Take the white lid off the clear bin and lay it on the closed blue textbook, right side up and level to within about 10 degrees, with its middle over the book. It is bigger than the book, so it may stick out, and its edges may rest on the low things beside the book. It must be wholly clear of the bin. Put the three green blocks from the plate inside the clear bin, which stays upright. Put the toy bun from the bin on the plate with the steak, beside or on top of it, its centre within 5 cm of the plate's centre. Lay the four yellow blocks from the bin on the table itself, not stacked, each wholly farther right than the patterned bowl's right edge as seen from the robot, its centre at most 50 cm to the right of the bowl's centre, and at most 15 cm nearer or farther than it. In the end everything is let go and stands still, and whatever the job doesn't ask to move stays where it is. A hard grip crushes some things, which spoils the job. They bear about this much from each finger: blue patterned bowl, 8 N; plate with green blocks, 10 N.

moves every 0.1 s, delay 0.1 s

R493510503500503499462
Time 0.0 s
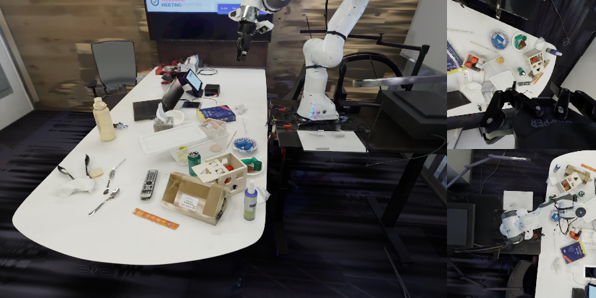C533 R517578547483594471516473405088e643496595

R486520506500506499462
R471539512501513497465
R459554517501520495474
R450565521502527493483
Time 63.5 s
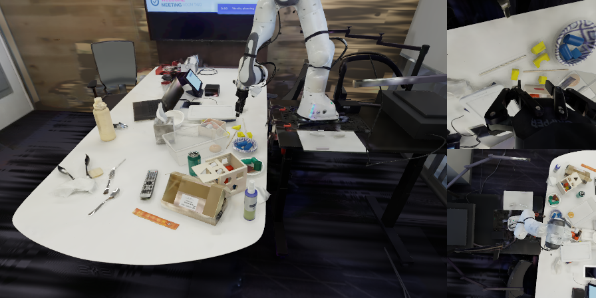C533 R521674614490599496471493404066e572512606

R504484417504454499500
R506491423504452499500
R508496427504451499500
R509500430504451499500
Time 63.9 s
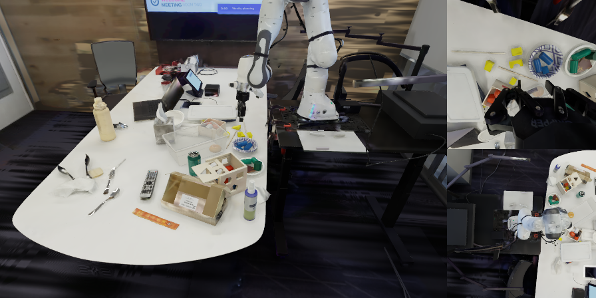C533 R522668586493600495515496401066e576506590

R512505431504450500500
R514509430504450500500
R518515430503450500500
R521522430503450499500
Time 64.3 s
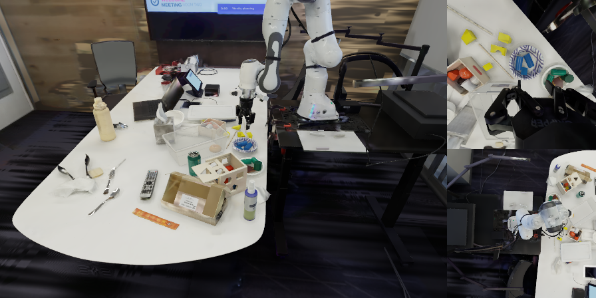C533 R527668562496600496559499419066e578506579

R521527429503451499500
R519530428503453499500
R518531428503458499500
R518531429503462499500
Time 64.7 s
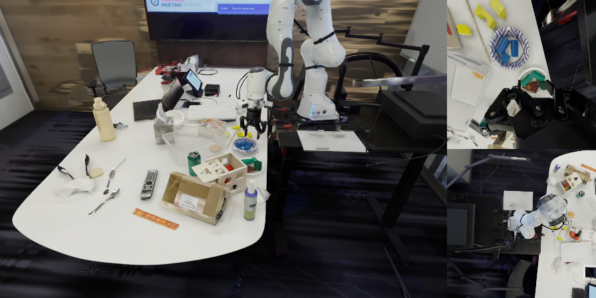C533 R536673540499600498589500454066e578509568

R514533440502469499500
R509534451502474500500
R503537471501482500500
R500539485501488500500
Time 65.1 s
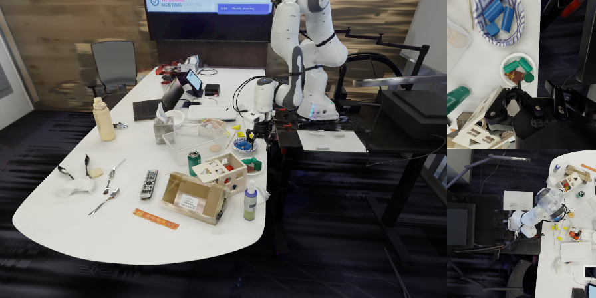C533 R544679522500600500598500481066e578514556

R496532493500492500500
R493523496499494501500
R491516495498495502500
R491511495498496502500
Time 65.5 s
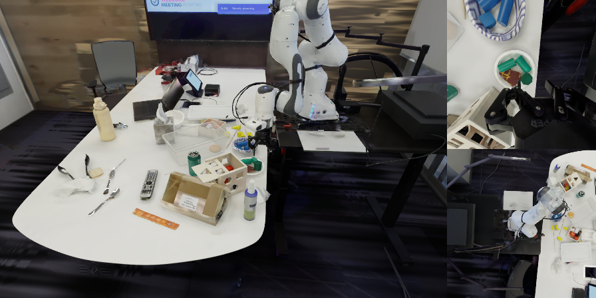C533 R545685521502600502599498486066e576519551

R492509495498496502500
R493509494498496502500
R495508496498496501500
R497507497
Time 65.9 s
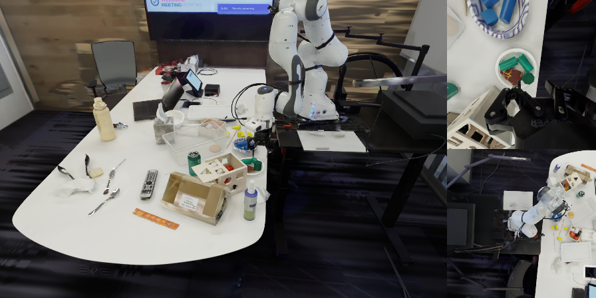C533 R544686520500600501599500488066e575520550

R498505499
R498502500
hold
R500498500
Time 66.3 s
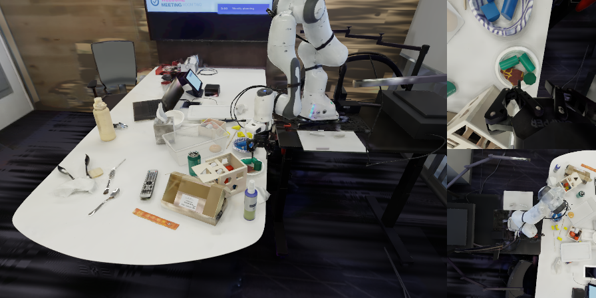C533 R543688520500600500600500490066e573522550

R502497499
R503497499
R502497499
R502497500
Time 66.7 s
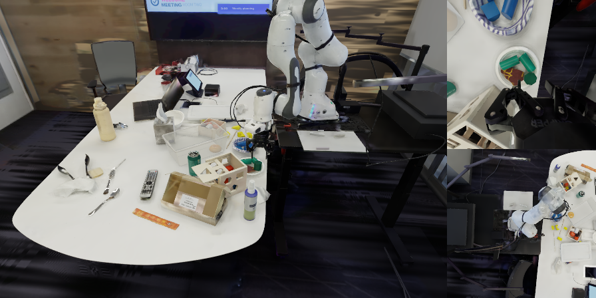C533 R543688519500600500600500490066e573522550

R501497501
R501497501
R501497501
R499504500
R498511500
R496517500
R495524500
R493528500
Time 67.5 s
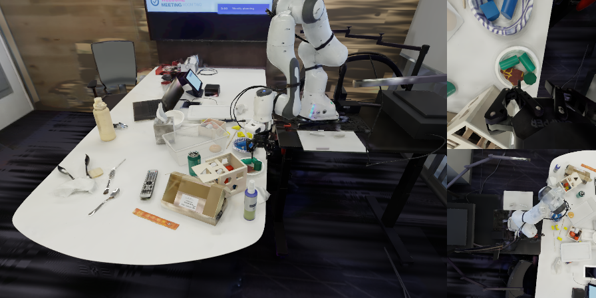C533 R543689519500600500600500490066e572523550

R493530500
R493529499
R494527499
R497523500
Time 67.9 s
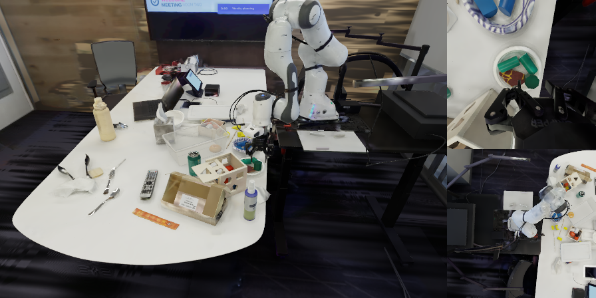C533 R542694520501600500599499489066e569527548

R500521501
R500516501
R499513501
R498510500
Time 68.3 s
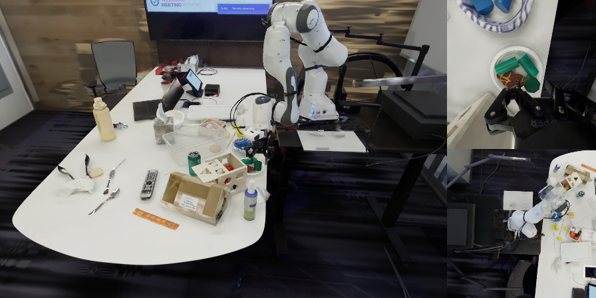C533 R543698520501600499599499489066e568531547

R497508499
R497508499
R497508499
R497508500501500501460
R498507500501500501460
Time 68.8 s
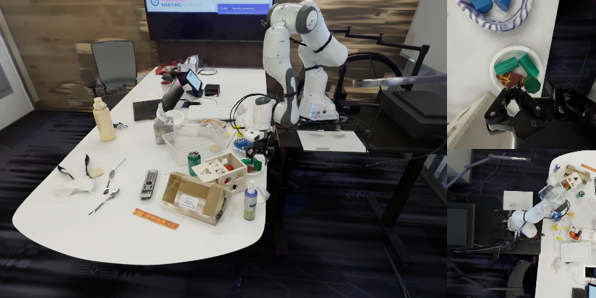C533 R543699520501600499599499489065e567532546

R498504500501500501460
R499502500501500501460
R500500500500500500460
R500499500500501500461
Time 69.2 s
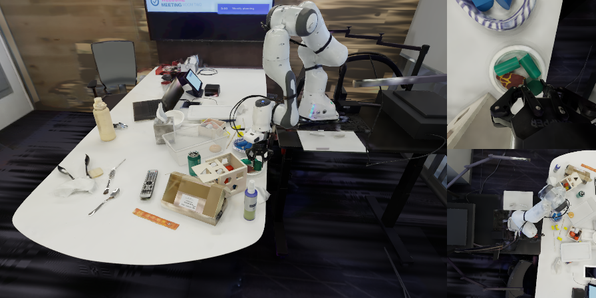C533 R542700520500600500600500490039e567533545

R500499500500501500461
R500499500500501500461
R502491500
R503484500
R503468500
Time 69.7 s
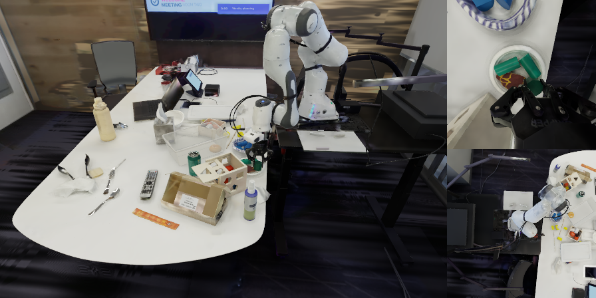C533 R542700520500600500600500491039e567533545

R504453501
R491436507501503499490
R478425513501504498490
R457425521501506498490
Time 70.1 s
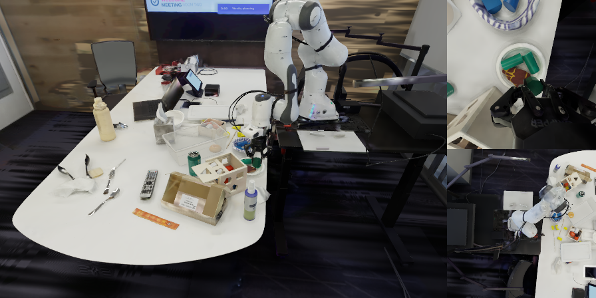C533 R539692518498600499599502490039e570526549

R442430527501507498490
R434440530501507498490
R430449528500507497490
R428459525500507497490
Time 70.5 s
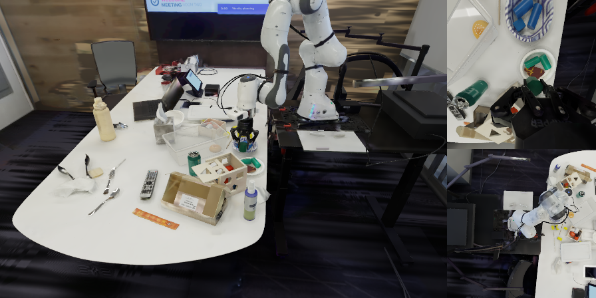C533 R520673525497600500598503481039e574515561

R427466523500507497490
R425477522499507496490
R423486522499508496490
R420499522499508496490
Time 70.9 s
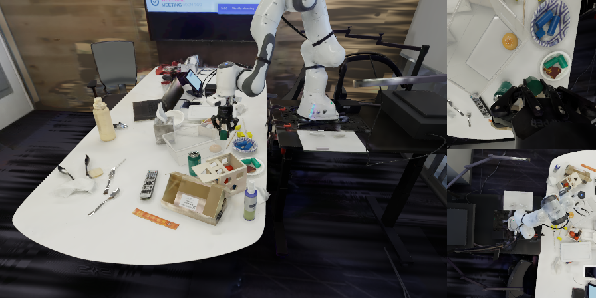C533 R496662533497600501596503473039e571514568

R418509522499508496490
R418520521499508496490
R417527519499508496490
R418536518498507497490
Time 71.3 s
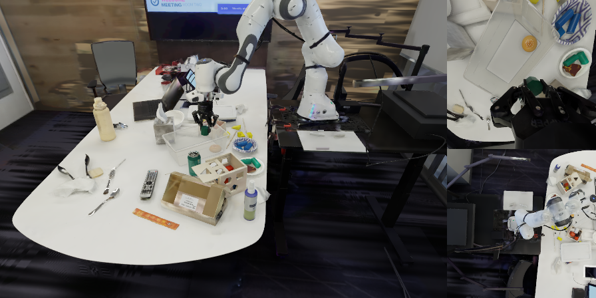C533 R472662542497600502593503463039e561523571

R419543517498507497490
R426555515498506497490
R432564513498505497490
R448570507497503497490
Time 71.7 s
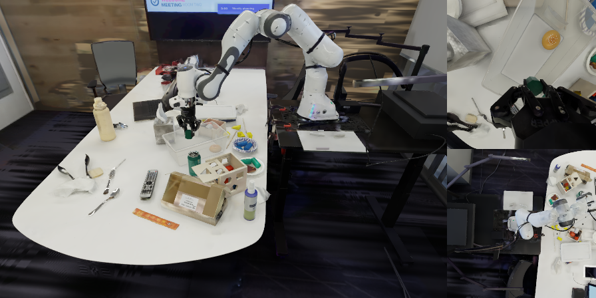C533 R451673549498600502590503456039e549542572

R461572503497502498490
R475562499497501498490
R484550496497500498490
R490534495497500499490
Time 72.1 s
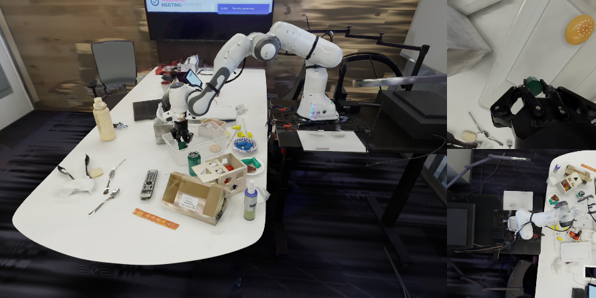C533 R442694552499600503589502454039e542565572

R493522495497500499490
R498513495497500499490
R503508495497500499490
R502503495497500499490
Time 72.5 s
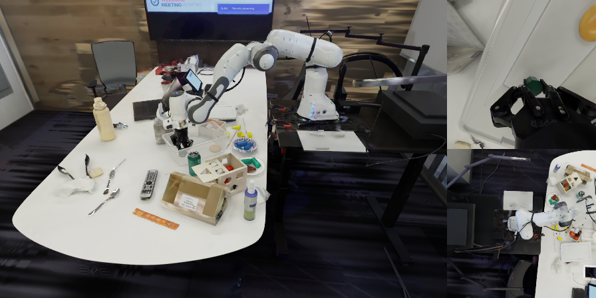C533 R441702552499600503589502454039e541575572

R502502495497500499490
R502502495497500499490
R502502495497500499490
R502502495497500499490
R502502496497500499490
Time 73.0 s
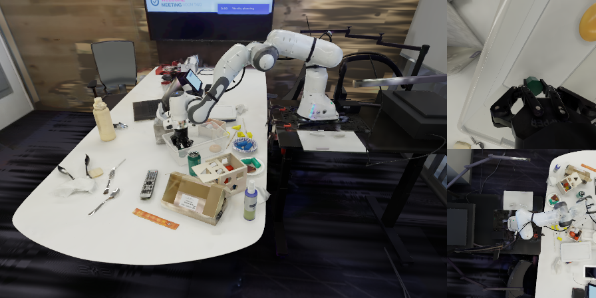C533 R441702552499600502588502453039e541575572

R502502497498500499515
R502502498498500499515
R502502499499500499515
R500501500499500499510
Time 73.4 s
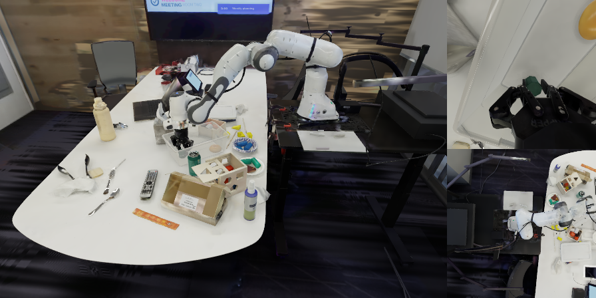C533 R442703551500600500588500453049e541575572

R498498502
R496495502
R496495502
R498496501
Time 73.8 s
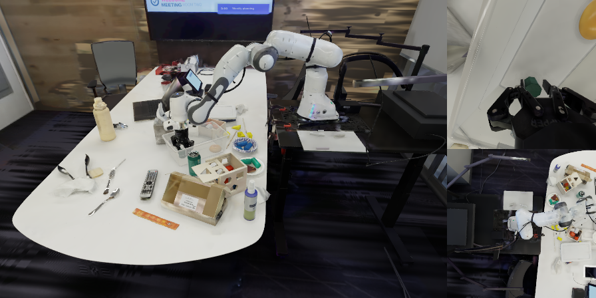C533 R442704551500600499588500453054e541576573

R500498500
R502499500
R502500500
hold
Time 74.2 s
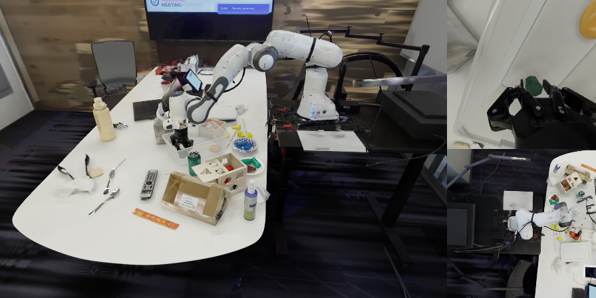C533 R442703551500600499588499453054e541576573

hold
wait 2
R503488501
R506477501
R509452502501500500532
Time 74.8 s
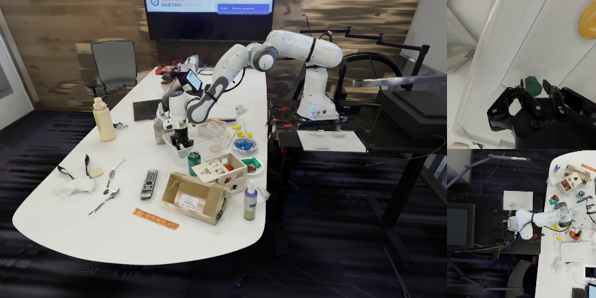C533 R442702551500600499588499453054e541574573

R514431502501500500532
R525415501501501499530
R537407500502503498521
R557414500503506497512
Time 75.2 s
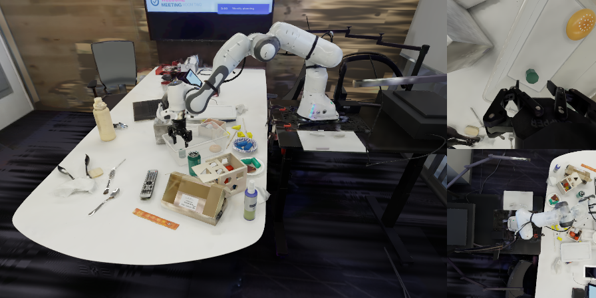C533 R440686550499600499588501453078e543561573

R572424501503509496500
R589440499504512496500
R599452498505515496500
R606465495506516497500
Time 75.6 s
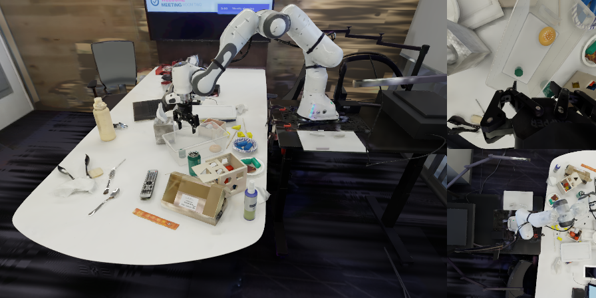C533 R454665547502600500586498448086e551537572

R609473492506517498500
R611486491505518499500
R611495492505519500500
R608508494505519500500
